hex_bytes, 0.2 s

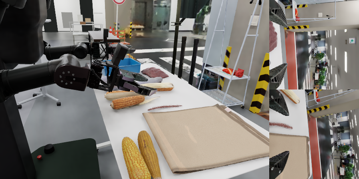R 87 280 685, 90 31 32, 31 10 -95, 94. L 12 215 1165, 97 -1 23, 23 3 -97, 94. Camera 426, 0 40 92, 100 0 0

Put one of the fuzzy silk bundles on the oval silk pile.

6B56756A684872A9090007977FD80966C73F953000
